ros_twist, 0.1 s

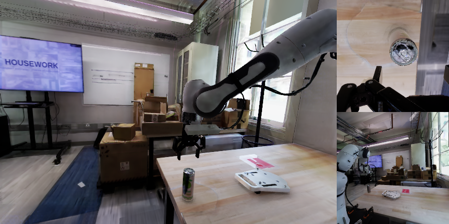R 586 252 193, 1 1 -100, 1 100 1, 87. Camera 68 525 488, 94 -31 -15, -31 -95 4

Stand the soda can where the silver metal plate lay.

twist: {linear: {x: -0.002, y: 0.001, z: 0.020}, angular: {x: 0.01, y: -0.02, z: 0.00}}
gripper: {position: 0.087}
